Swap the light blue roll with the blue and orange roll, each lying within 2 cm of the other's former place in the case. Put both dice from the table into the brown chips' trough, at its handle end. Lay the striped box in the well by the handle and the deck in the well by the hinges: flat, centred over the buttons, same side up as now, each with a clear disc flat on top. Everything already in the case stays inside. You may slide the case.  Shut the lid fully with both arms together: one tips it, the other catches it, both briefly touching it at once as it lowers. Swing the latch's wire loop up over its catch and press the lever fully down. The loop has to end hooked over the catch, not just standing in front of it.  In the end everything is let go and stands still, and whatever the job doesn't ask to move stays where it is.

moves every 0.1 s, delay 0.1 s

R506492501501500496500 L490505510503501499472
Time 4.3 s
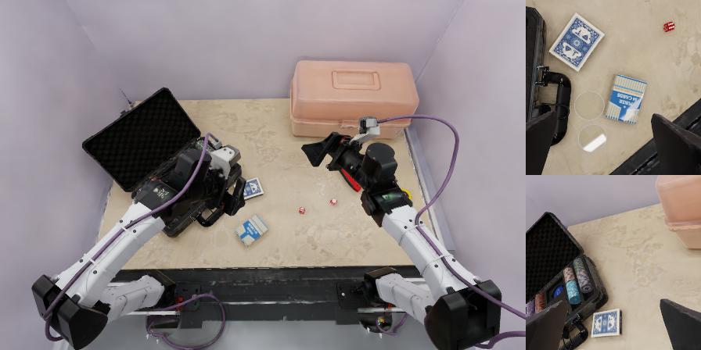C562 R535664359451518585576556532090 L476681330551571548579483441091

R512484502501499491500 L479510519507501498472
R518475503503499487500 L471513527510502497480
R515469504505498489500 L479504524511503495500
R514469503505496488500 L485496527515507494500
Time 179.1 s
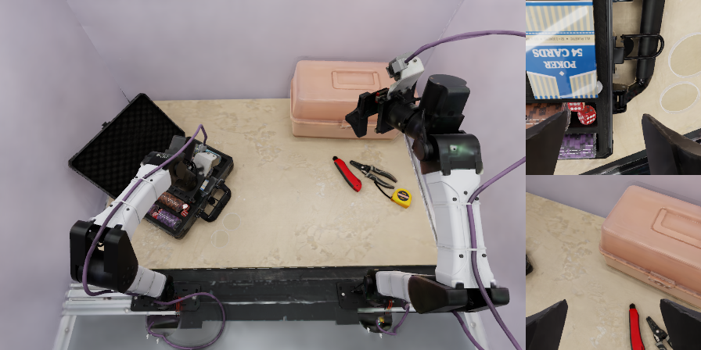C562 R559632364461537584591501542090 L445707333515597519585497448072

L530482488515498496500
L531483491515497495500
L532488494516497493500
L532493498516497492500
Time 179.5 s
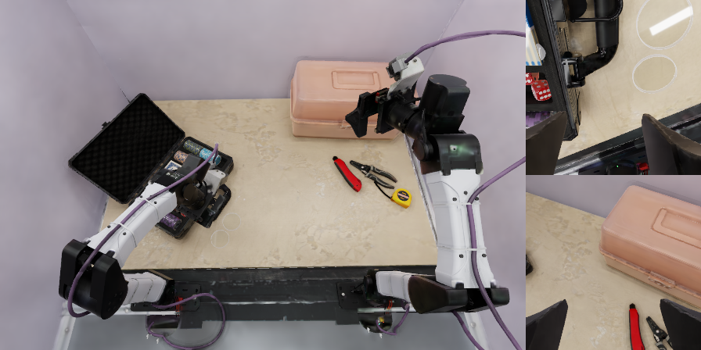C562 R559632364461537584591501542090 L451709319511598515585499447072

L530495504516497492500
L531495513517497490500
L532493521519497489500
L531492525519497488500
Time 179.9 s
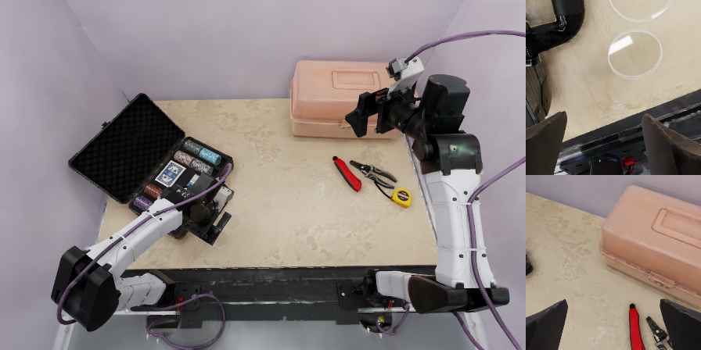C562 R559632364461537584591501542090 L452714309506599512586501448072

L532490528519498487500
L532488530519498486500
L531487531519499486500
L531486530518499486500
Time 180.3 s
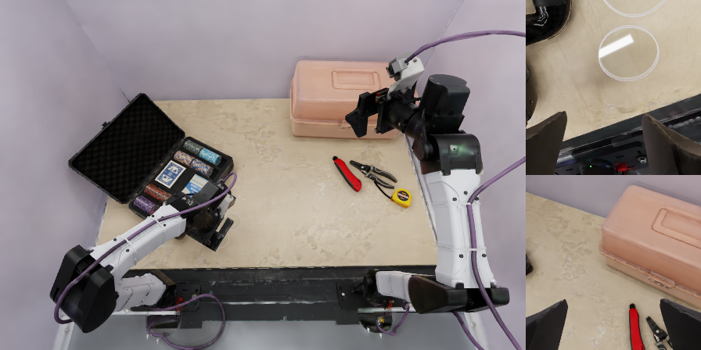C562 R559632364461537584591501542090 L453718307505599513586502450072

L532486530518500486500
L532486530518500486500
L532486530518500486500
L531483532518500486500
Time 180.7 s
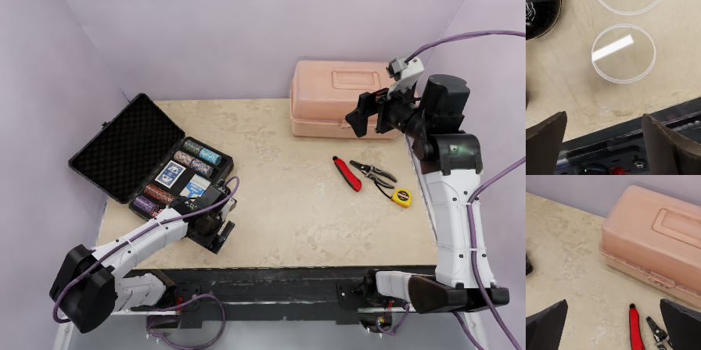C562 R559632364461537584591501542090 L454720305504599513587503450072

L530481534518500486500
L530480534518501486500
L530480534517501486500
L530480534517501486500
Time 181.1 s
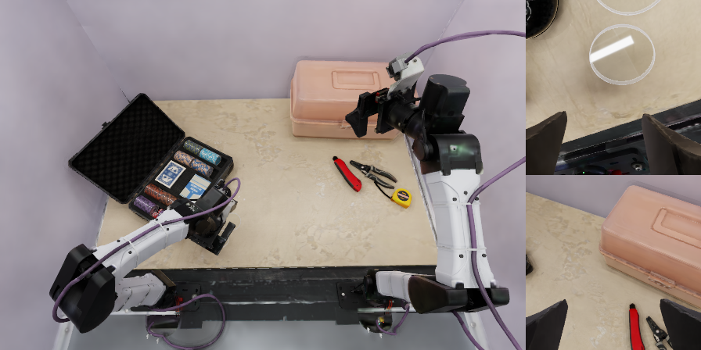C562 R559632364461537584591501542090 L454720305504599514587503451072

L529480533517501485500
L528481532516501486500
L525483529514501488500
L521487524511501491500
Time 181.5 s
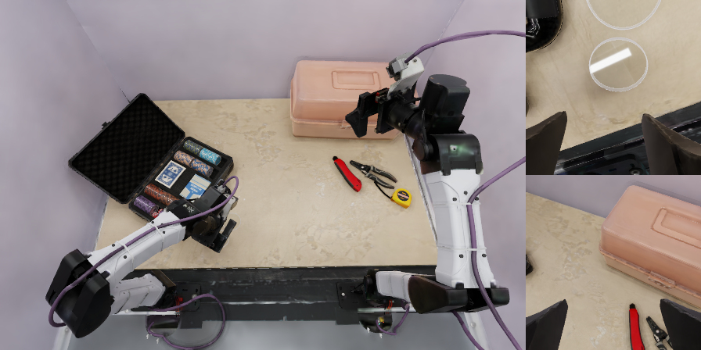C562 R559632364461537584591501542090 L457717309511597522587502451072

L516492518508501493500
L511496512505501496500
L506498507503501498500
L503499503
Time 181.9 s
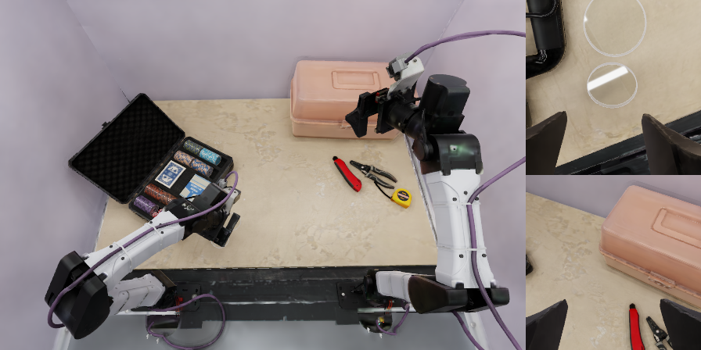C562 R559632364461537584591501542090 L461715313516595528587500451072

hold
hold
hold
L499501499
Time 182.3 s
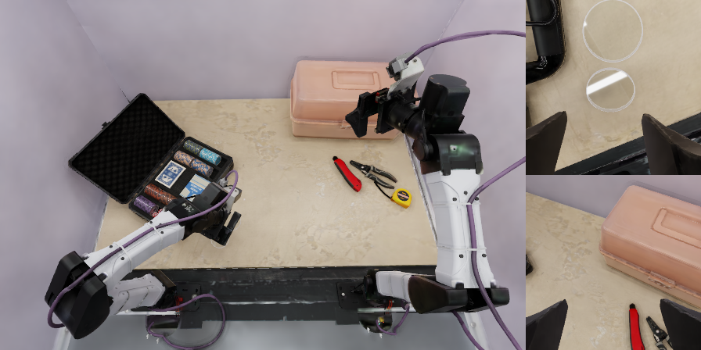C562 R559632364461537584591501542090 L462715314516594529587500450072

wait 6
L503505500499500500506
L507508500499499500506
L506517500
L505522501
L502524502
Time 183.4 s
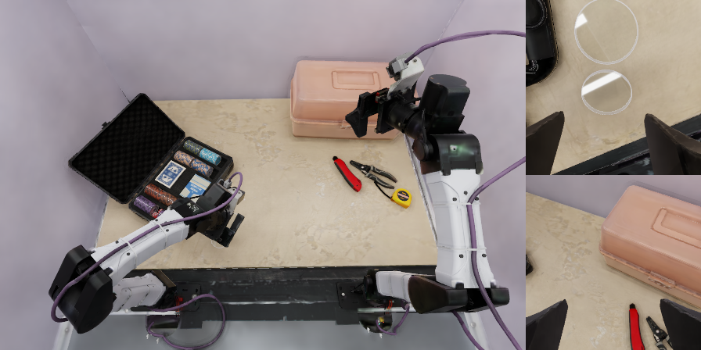C562 R559632364461537584591501542090 L464718314516595528586500448077

L499526499
L498523499
L499518499
L499516499
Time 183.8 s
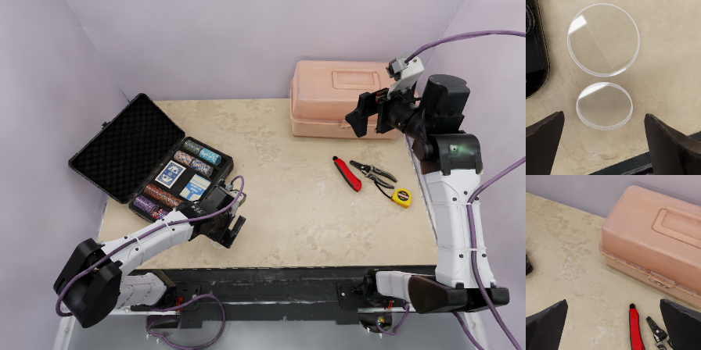C562 R559632364461537584591501542090 L464724314516595528586500448077

L498516499
L497517498
L496517497
L496514497
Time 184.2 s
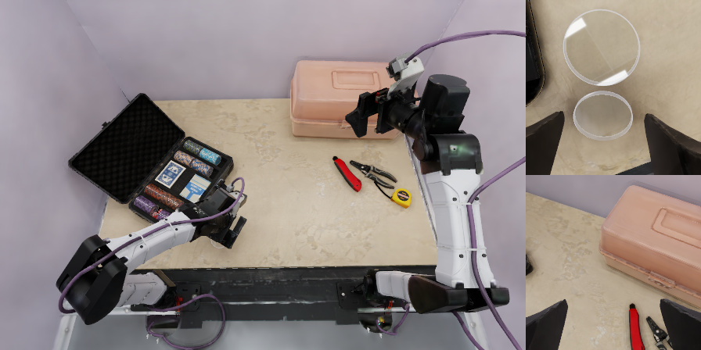C562 R559632364461537584591501542090 L464727315517594528586500448077

L496511497
L496509497
L495508496
L494508495
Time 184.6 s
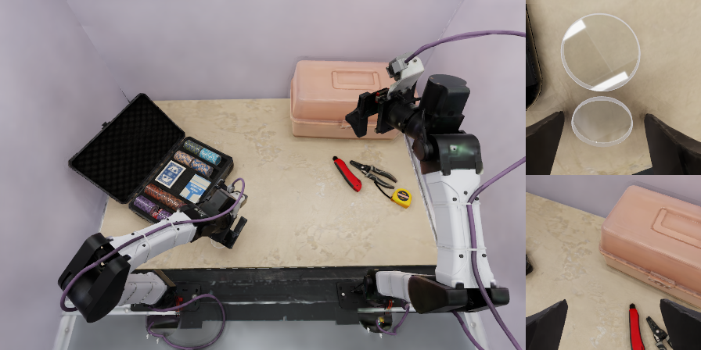C562 R559632364461537584591501542090 L465727315518594529586500448077

L494508494
L495507495
L497504498
L497504498
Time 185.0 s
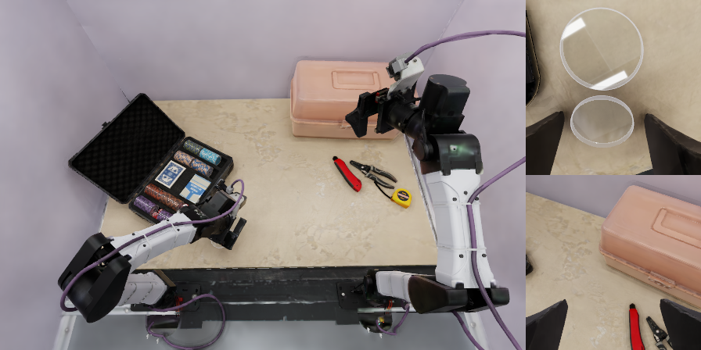C562 R559632364461537584591501542090 L464728314517594529587500450077

L497504497
L497504497
L497504497
L497504497
L497504497
L497504497
L497504497
L497504497
L497504497499501501460
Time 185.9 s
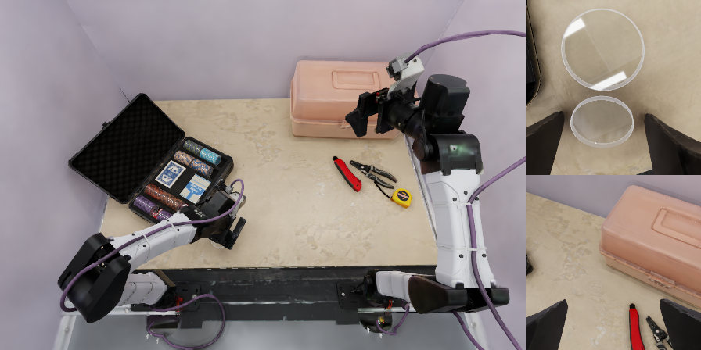C562 R559632364461537584591501542090 L464728314517594529587500450077

L497504497499501501460
L497504496499501501460
L496504496499501501460
L496504496499501501460
